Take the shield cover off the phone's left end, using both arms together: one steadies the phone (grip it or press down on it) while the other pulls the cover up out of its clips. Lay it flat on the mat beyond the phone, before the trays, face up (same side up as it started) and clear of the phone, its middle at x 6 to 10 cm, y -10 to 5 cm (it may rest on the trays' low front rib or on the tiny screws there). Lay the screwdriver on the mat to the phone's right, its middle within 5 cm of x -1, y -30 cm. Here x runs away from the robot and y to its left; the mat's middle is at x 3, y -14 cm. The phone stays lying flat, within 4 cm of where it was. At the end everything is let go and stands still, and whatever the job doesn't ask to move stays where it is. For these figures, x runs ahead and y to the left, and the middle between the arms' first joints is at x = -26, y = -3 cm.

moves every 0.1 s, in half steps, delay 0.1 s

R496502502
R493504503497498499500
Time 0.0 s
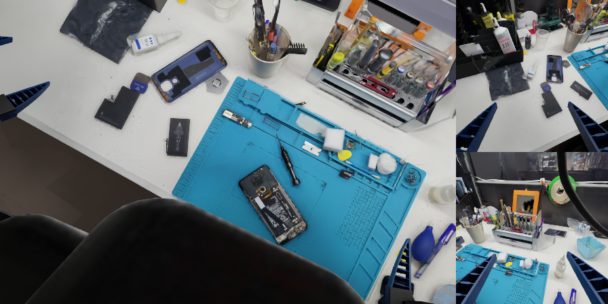C580 R580662242518526595598499481101e516627137 L417668318562559552566497425101e387642221

R473518513491494500460e520476482
R457530521487490500460e533468476
R430548534479484501460
R414558543473482499465
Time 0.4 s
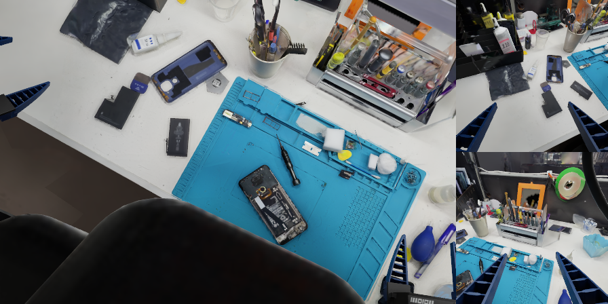C580 R575666245515533593599496486063e520624135 L417668318562559552566497425101e387642221

R402562555472478498477
R399562563472476498490
R402566578470476497500e469622579
R404564588470478497500e474632603
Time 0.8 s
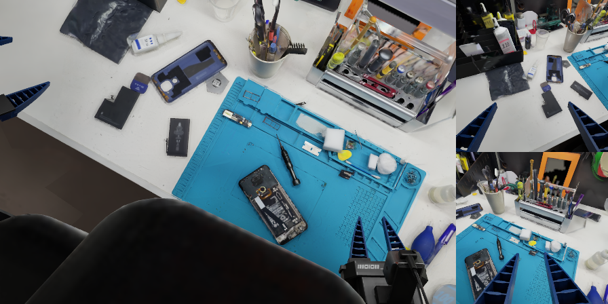C580 R557680254502553585600494501035e528628137 L417668318562559552566497425101e387642221

R406558591472478498500e496618613
R407552589473478499500
R418556579473478499500
R427554575476478500500e548564615
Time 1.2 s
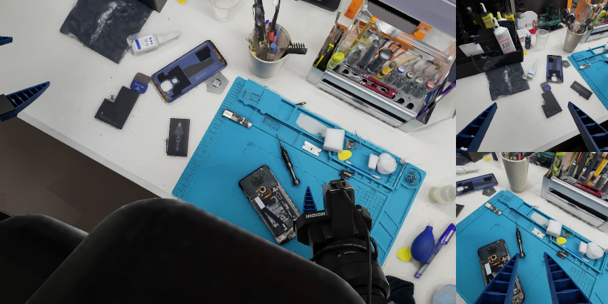C580 R540695269492571570598494517035e526650158 L417668318562559552566497425101e387642221

R452556558473478499500e574544604
R473556546474476497500
R494544534480482496500
R500534522484486499500e563504558
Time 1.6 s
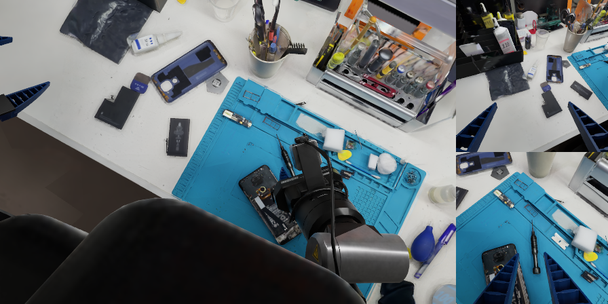C580 R532706278484583553595498531035e537659178 L417668318562559552566497425101e387642221

R502520513490492498500e563496534
R505510506494494496500
R497502504
Re514498502
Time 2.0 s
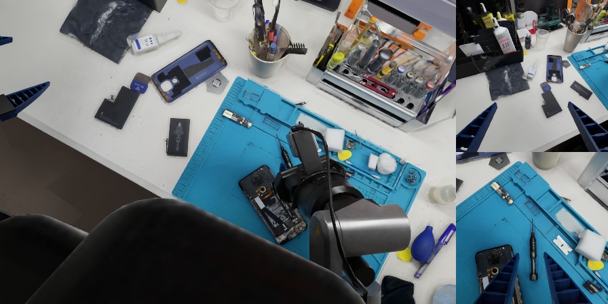C580 R532710281482587547593499536035e545659185 L417668318562559552566497425101e387642221

Re512496497
hold
hold
hold
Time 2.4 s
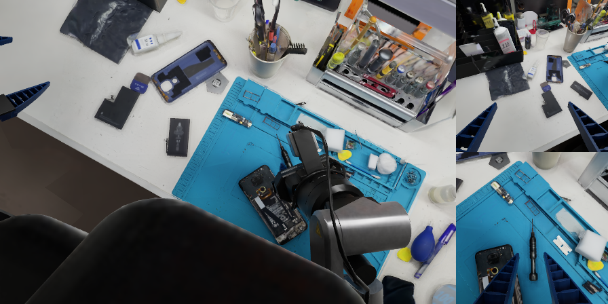C580 R532710281482587546593500537035e546659185 L417668318562559552566497425101e387642221

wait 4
R501504502
R501506502
R500516504500502500500
R498526510e521494501
R499540507500502500500e522494500
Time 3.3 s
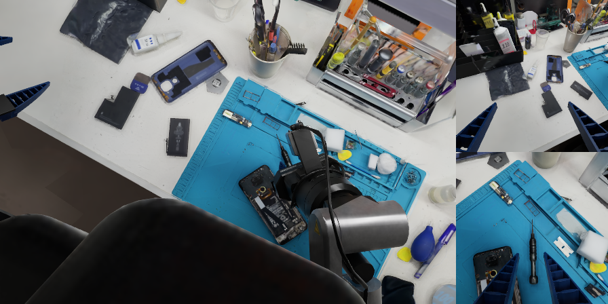C580 R532712282482587547593500536035e547659185 L417668318562559552566497425101e387642221

R502548504
R501544497
R501536497
R499522498
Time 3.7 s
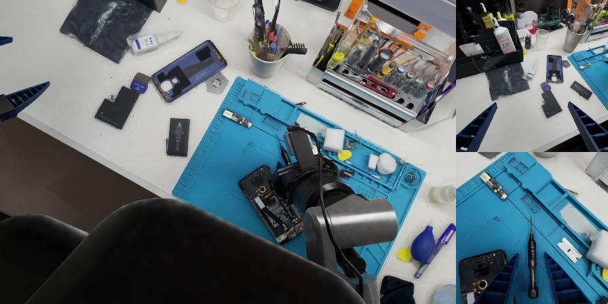C580 R532721283482586547594500535035e549658186 L417668318562559552566497425101e387642221

R499512498
R499506498500500500465
R501504497500500500465
R501502497500500500478
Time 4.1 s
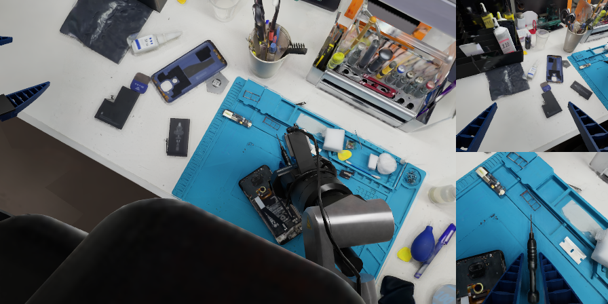C580 R532723283482587547594500535018e548658186 L417668318562559552566497425101e387642221

R501502497500500500486
R501502497500500500486
R501502497500502500486
hold
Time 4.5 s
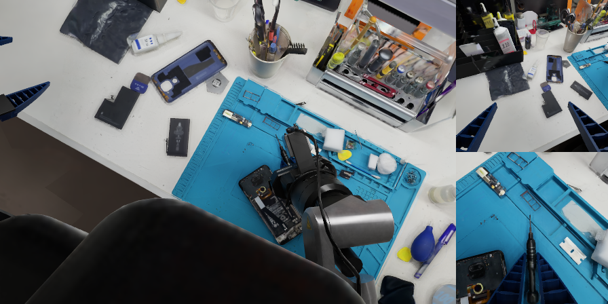C580 R532723283482586547594500535014e548658185 L417668318562559552566497425101e387642221

Re507498501
Re508498503
hold
hold
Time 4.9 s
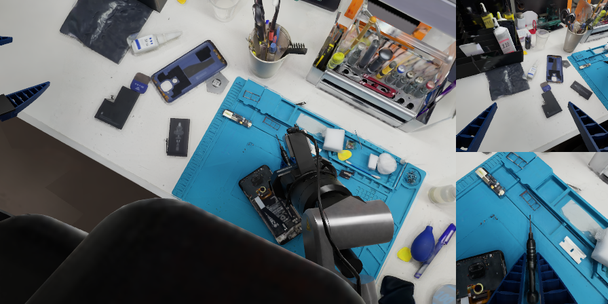C580 R532723283483586548594500535014e549658185 L417668318562559552566497425101e387642221

hold
R499494498
R499488498
R498472501500498500490
R499456503
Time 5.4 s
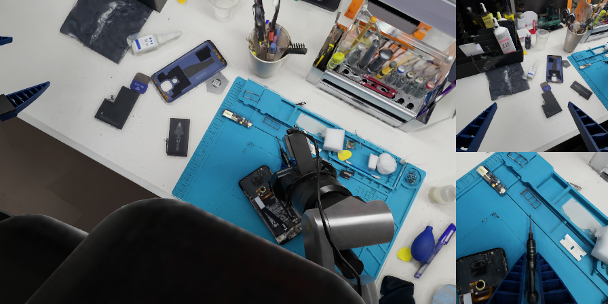C580 R532722282483587546594500535014e550658185 L417668318562559552566497425101e387642221

R499460494504488500490
R502472481504478500490
R525486455502470499490
R542490440502466499490
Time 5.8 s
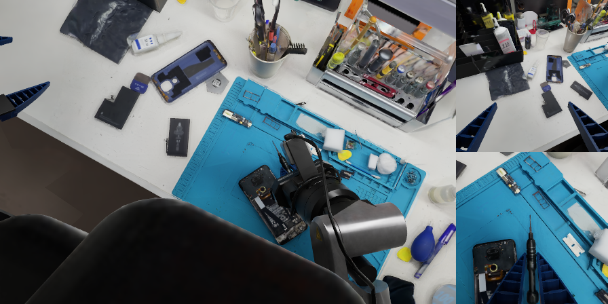C580 R531716277476587544588501547014e555655182 L417668318562559552566497425101e387642221

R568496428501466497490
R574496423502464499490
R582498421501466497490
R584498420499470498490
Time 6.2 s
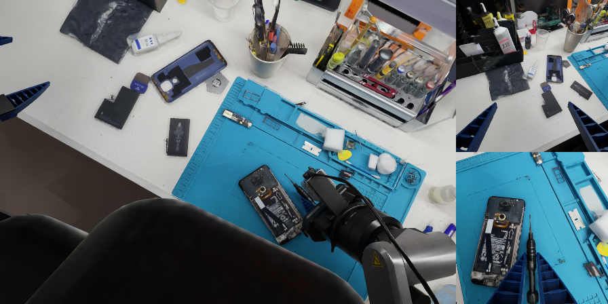C580 R542716262465586536572500570014e569645173 L417668318562559552566497425101e387642221

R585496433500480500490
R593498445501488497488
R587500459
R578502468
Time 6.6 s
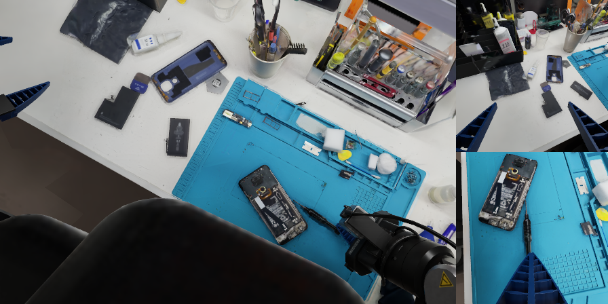C580 R558716248460587530560500580000e578633166 L417668318562559552566497425101e387642221

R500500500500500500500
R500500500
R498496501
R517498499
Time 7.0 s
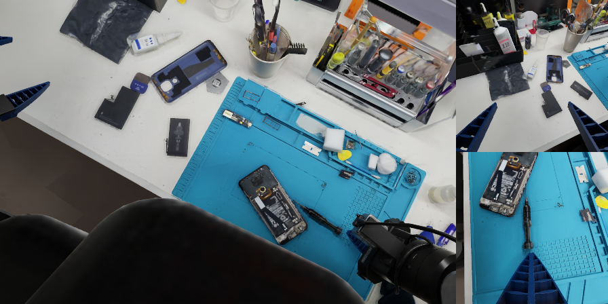C580 R562717245460587529559501580000e579631165 L417668318562559552566497425101e387642221

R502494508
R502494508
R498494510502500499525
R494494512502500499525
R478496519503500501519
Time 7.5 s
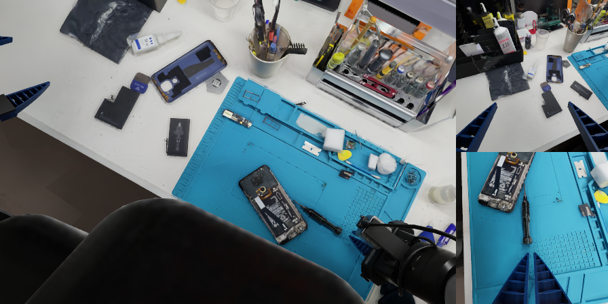C580 R563717245460587529560501580014e579631165 L417668318562559552566497425101e387642221

R462498527
R449498533503496501500
R444498536
R446498535
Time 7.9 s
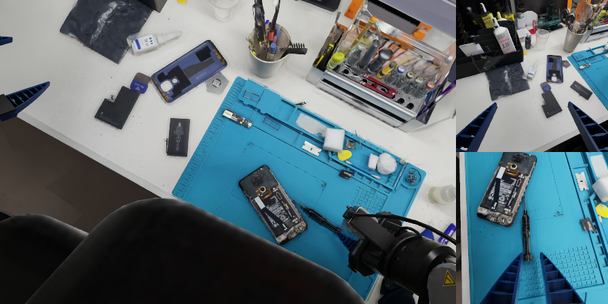C580 R556717249460587529560500580025e578634167 L417668318562559552566497425101e387642221

R449498533
R466504523
R480508514
R492514506
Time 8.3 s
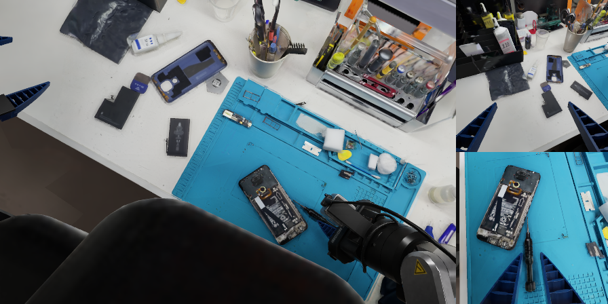C580 R548717254460587529559500581025e576638170 L417668318562559552566497425101e387642221

R495518504
R497518504
R497514504
R498508505
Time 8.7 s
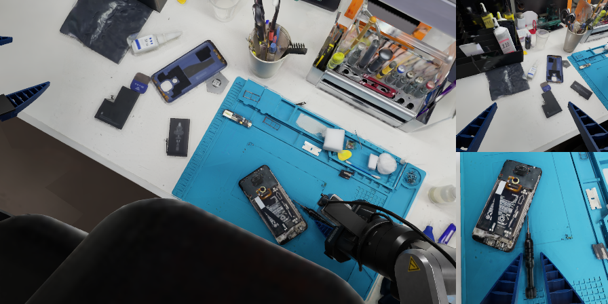C580 R548721254460587529559500581025e575640171 L417668318562559552566497425101e387642221

R498504505
R498500505502498499475
R497498504502498499475
R499498503502500499486
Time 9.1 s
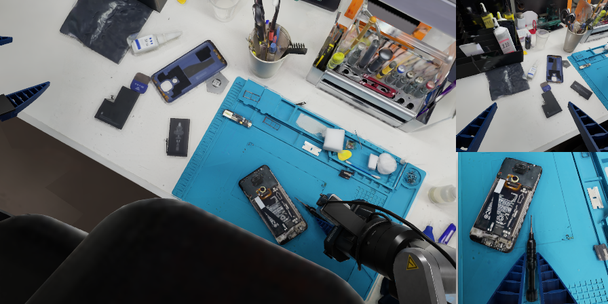C580 R548722254460587529559500581014e574640172 L417668318562559552566497425101e387642221

R499498503503500501486
R498500501501500502486
hold
hold
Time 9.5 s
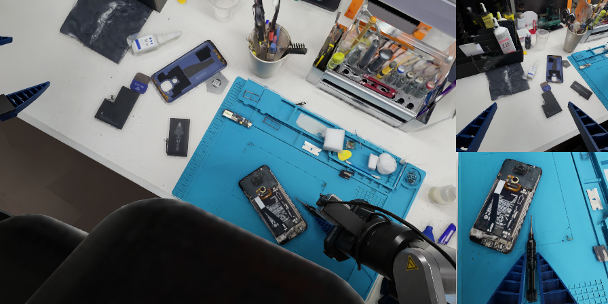C580 R548722255459586530558499581014e574640171 L417668318562559552566497425101e387642221

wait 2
R500500500500500500514
R501502502
R501504502
R500506500500500500490
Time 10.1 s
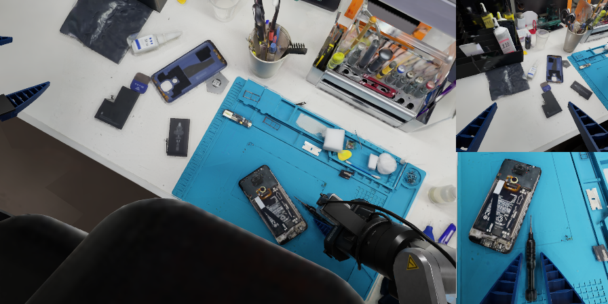C580 R548722255459586530559500581026e574640172 L417668318562559552566497425101e387642221

R497504499500500500473
R498502501500500500477
R500502500500500500486
R500502500500500500486
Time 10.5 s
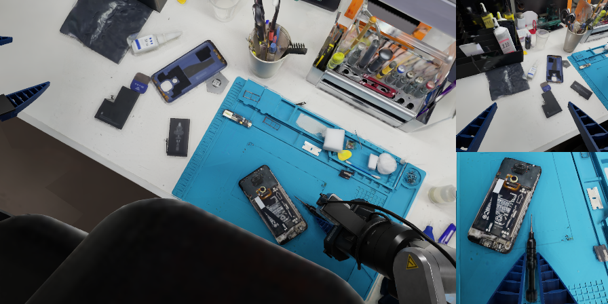C580 R548722255459586530559500581014e574640172 L417668318562559552566497425101e387642221

R500502500500500500486
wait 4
R499494498
R499488498
R499472498
R502460499
R509464500
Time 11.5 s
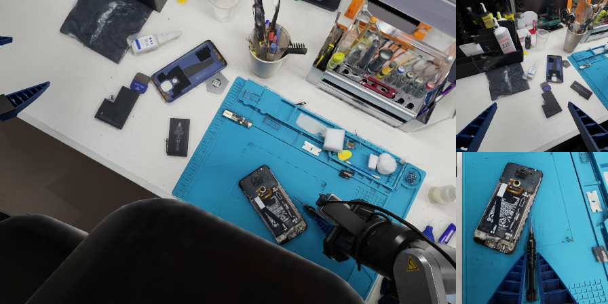C580 R547719255459586529558500581014e575639171 L417668318562559552566497425101e387642221

R512476497
R530488484
R546494476499500498490
R565498469
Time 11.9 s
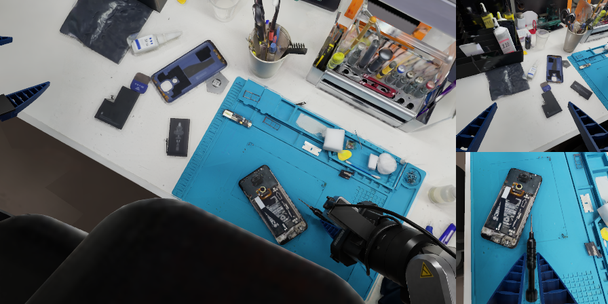C580 R550715252459586529558500582014e577636169 L417668318562559552566497425101e387642221

R571498468
R569502469
R563504474
R541512485
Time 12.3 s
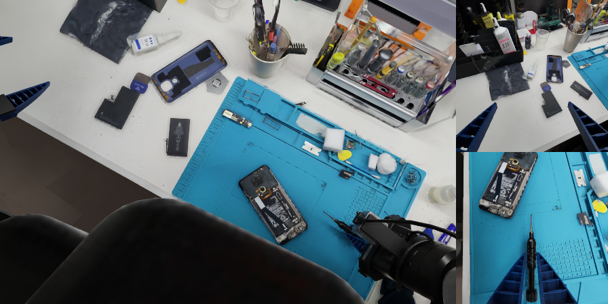C580 R563716246459587529558500582014e579632166 L417668318562559552566497425101e387642221

R525520492
R508522498
R501524502
R499516503
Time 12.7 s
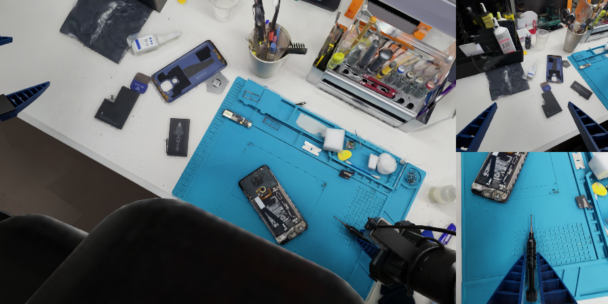C580 R567720244460587529558500581014e579632166 L417668318562559552566497425101e387642221

R499508503
hold
hold
hold
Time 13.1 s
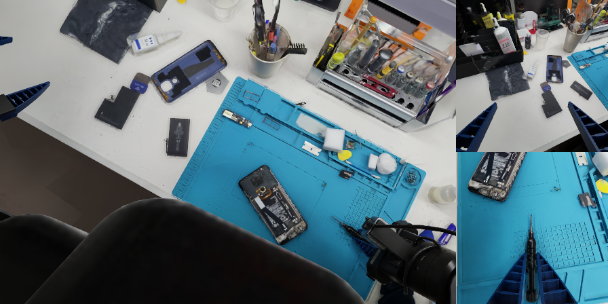C580 R567722245460587529558500581014e578633167 L417668318562559552566497425101e387642221

hold
R501500502502498499516 L504502498501502502500
R500500500500498500516 L505504497501504502500
R500498500500500500513 L523512493501516506500e471472500
L538520486502528513500e460462508
R499484498 L561534475501542520500
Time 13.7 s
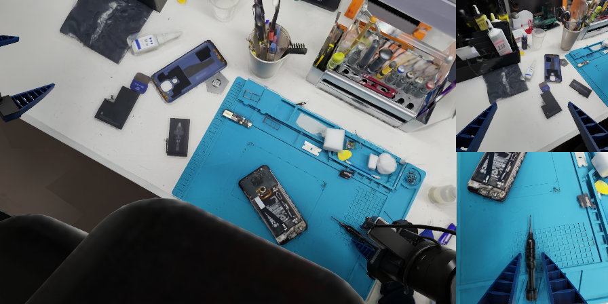C580 R567722245460587529558499582029e578633167 L421670317564560548560501420101e384639222

R502470499 L581542470502552523500
R496460502 L602548467504560527500e463474562
R492460502 L610552465505562529500e461470581
R474474506504500503500 L611556458505564529469
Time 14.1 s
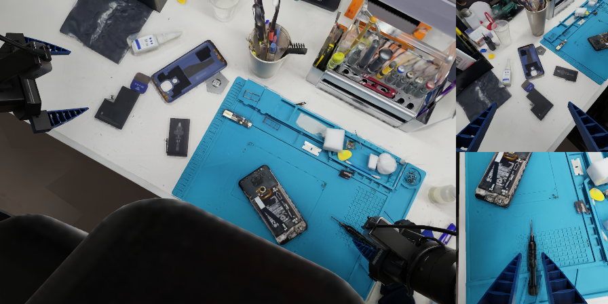C580 R565715245459587529558500582029e579631165 L440680310565573522520511403101e378635235

R459490511504502505500 L612552460506564526469
R437498517509506509471 L611552458506564526481e510494633
R422498517511506515471 L610552457504562527500e528492646
R414500514516508519484 L605554450505564529500
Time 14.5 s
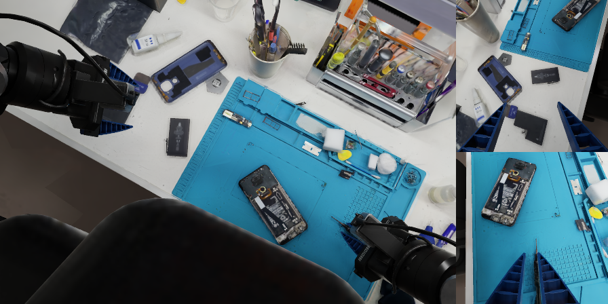C580 R557713248457583535560498580008e576632163 L459690303556583500479514403071e379634255

R415500516519510522500 L605552450507564528500
R413502513518512525500 L606550447506562526500e618526621
R416500514516512524500 L605550446506562526500e637518610
R428502512516512524500 L600546446505556524500
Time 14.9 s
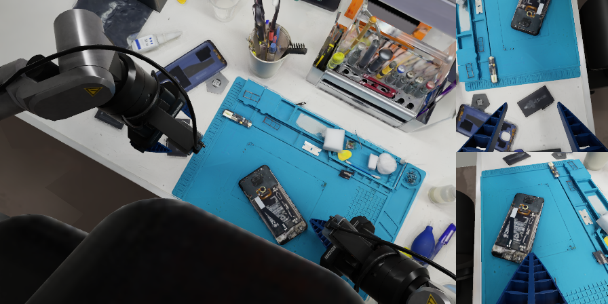C580 R540713252448570548566497575000e567638158 L480702292533593483438508422071e398639280

R441504510517512523500 L604540444505548520500
R462512505515512522500 L602532445504532514500
R476516500513510518500 L600526444502520508500e623498521
R493518499508508512500 L590524448500510504500e603494511
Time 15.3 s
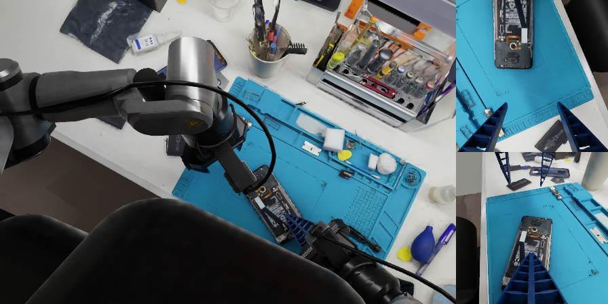C580 R528714254442554561572498570000e556643156 L502711280515596478417500444071e428643290

R502518499504506509500 L584522453
R505514502 L563524465
R505510502 L548526475
R504504503 L525524488e530482512
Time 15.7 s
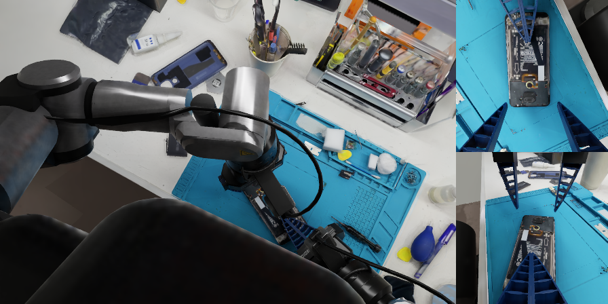C580 R528718254441550563573500568000e552645156 L516716272514596478416499445071e442643290

R504502503 L514520491e519474522
R504498503 L500514504
R504498503 L499508503
R504498503
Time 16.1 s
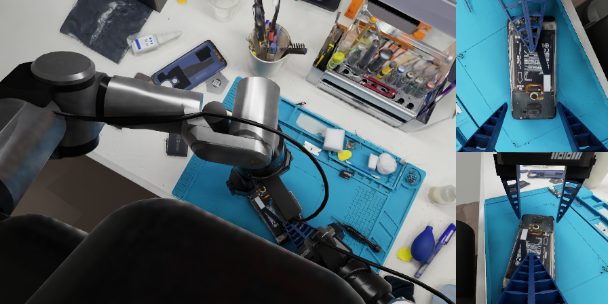C580 R528718254441550564574500568000e552646157 L517718271514596478416500445071e445640291

R504498503 Le503486512
Le503486512
L498500505
hold
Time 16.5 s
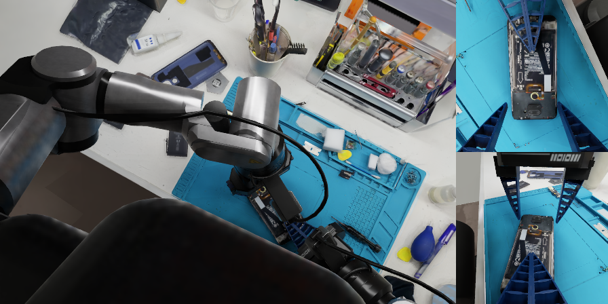C580 R529718254441550564574500568000e552646157 L518718271514596478416500446071e446639292

hold
hold
L499502498
L498502501
R498504501 L496508500
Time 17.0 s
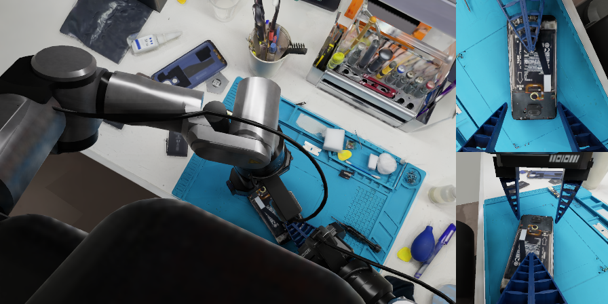C580 R529718254442550564574500568000e552646157 L517719271514596478416500446071e446639293

R497506499 L495512498e500484513
R496508500 L495516498e504482514
R496510500 L495516504
R494510501 L498512501
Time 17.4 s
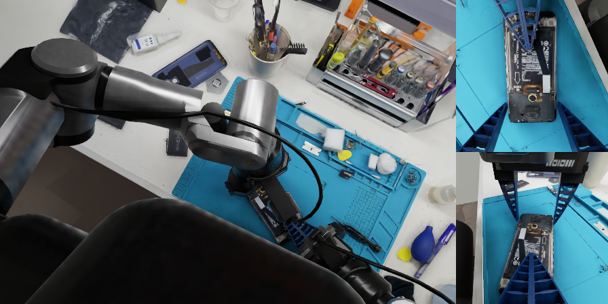C580 R529719254442550564574500567000e552646157 L517721271514596478416500445071e446637294

R493510499 L500506500
R493506499
R493504499
R493502499 L501502497500500500479e505490506
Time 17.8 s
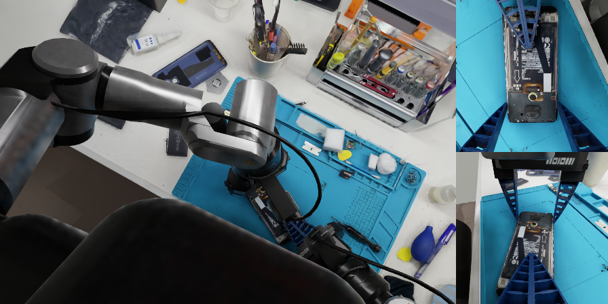C580 R529720255442550564574499567000e551647158 L517722271514597478416500445071e446637294

R494500496 L501502497500500500479e505490506
R494500496 L496502502501500502485
R495500498 L496502502501500502485
R495502498 L496502502501500502485
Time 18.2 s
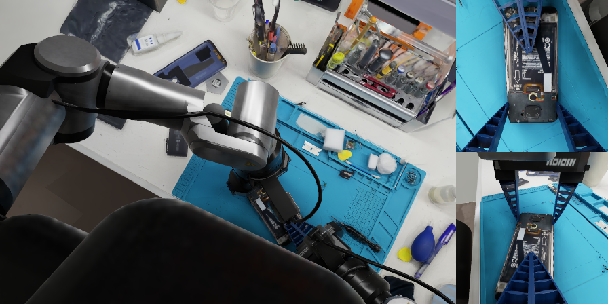C580 R529720255442550564574500567000e551647158 L517722271514596478416500445066e447636295

hold
L498500501
hold
hold
hold
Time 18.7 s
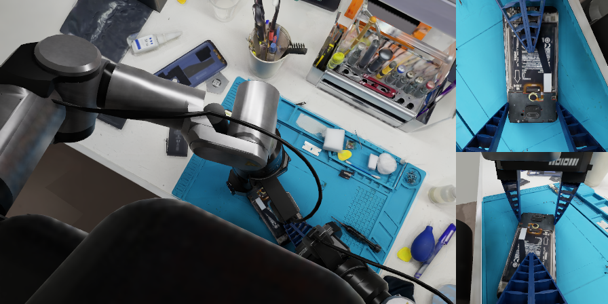C580 R528721255442550564574500568000e551647158 L517722271514597478416500445066e447636295

hold
R502502499
R501504497
R503508496
R505510497
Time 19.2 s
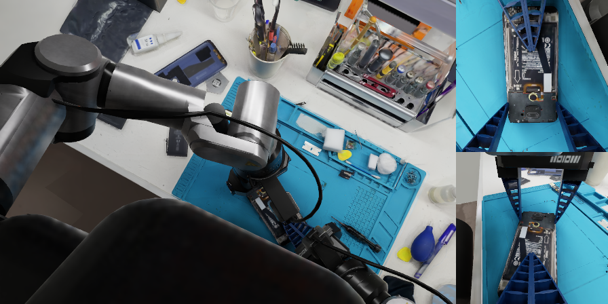C580 R528721254441550564574500568000e551647158 L517722271514597478416500445066e447636295

R507510497 L500498500
R509510496 L500496500
R509510496 L499486498e499484512
R509510496 L499476498e499478516
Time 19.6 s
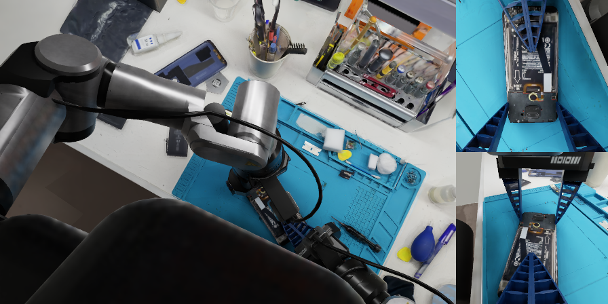C580 R527721254440549564573500568000e551648159 L516722271513597478416499445066e447635295

R511510495 L504470500
R513512494 L506470499
R509500496 L507478501
R508492498 L507484501
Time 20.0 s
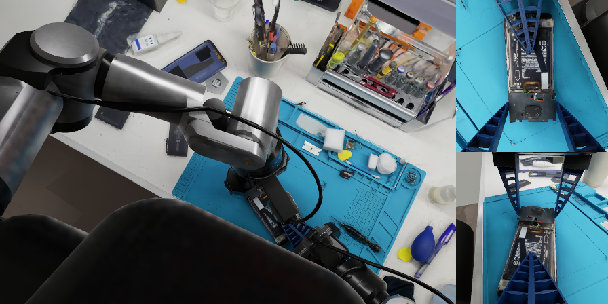C580 R527721254440549564573500568000e551648159 L516718271512597478416498445066e447632297

R506486499 L507490501
R504480503 L509492500
R505488502 L507494501e502486508
R507496501 L507494501e502486508
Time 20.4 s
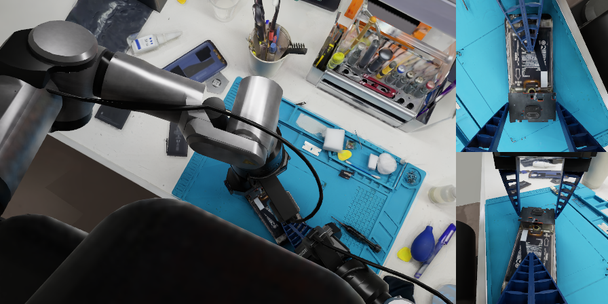C580 R527719254441550563573501568000e551646157 L516717271513597478416498445066e447632298

R507500501 L505496502
R507500501 L506496499
R507500501 L506496499
R507500501 L504498500
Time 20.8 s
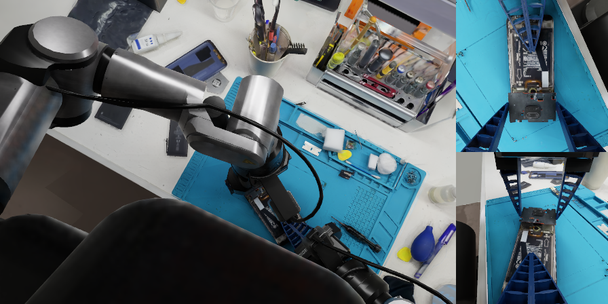C580 R527718254441550564573500568000e551646157 L516716271513597478416499445066e447631299

R505500502
R504500500
hold
hold
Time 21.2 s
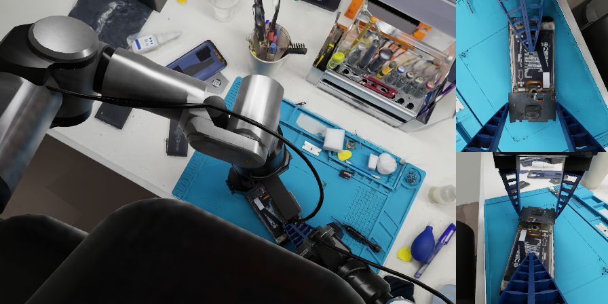C580 R528718254441550564574500568000e551646157 L517716271514597478416499445066e447630299

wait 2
R500498500 L500498500
R500496500 L500496500
R509484496499498498500 L499492503
R517476494498498496500 L497490508500498500490
R538468486494494492500 L499492529502492499490
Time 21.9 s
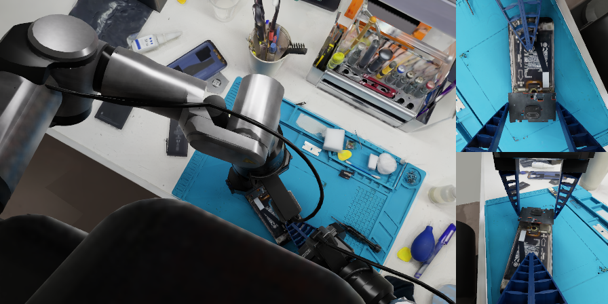C580 R529716254442551563573500568000e553644156 L517715271514597478416499445066e447630299

R552462480490492489500 L498496547500488500490
R570458475488490484540 L496498566500482500490
R575460471487488482540 L497498577500480500490
R581466470487486482540 L496500571500482500490
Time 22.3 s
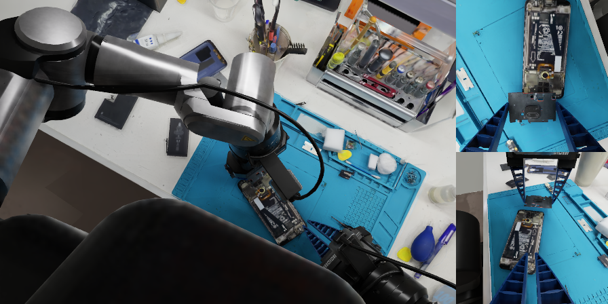C580 R541709249443560556570500572019e562637154 L516715281515597479421499438066e445628301

R581472470485486483540 L497502559502484499490
R573480476489490485540 L499510536502492499490
R566488480490490487540 L500518518500496500490
R546496485491494491529 L499526503
